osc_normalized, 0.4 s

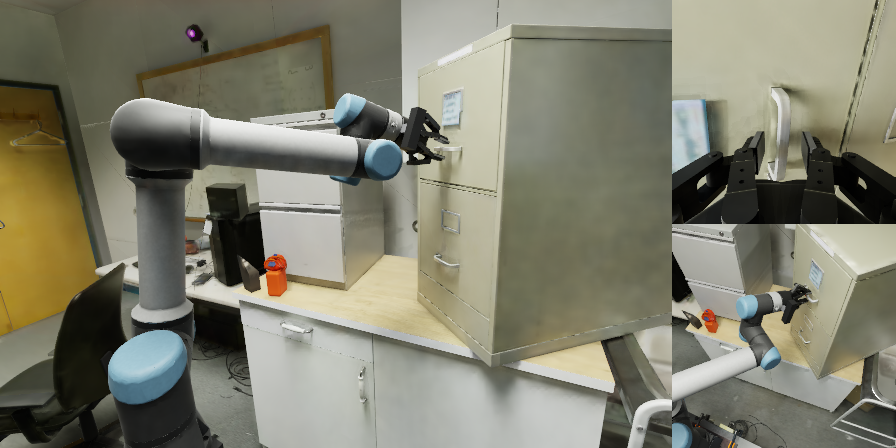R 660 -310 539, 78 -52 -34, -29 18 -94, 34. Camera -228 -553 563, 81 53 -23, 54 -84 -6

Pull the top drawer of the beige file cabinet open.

[0.000, 0.000, 0.000, 0.000, 0.000, 0.000, 0.61]
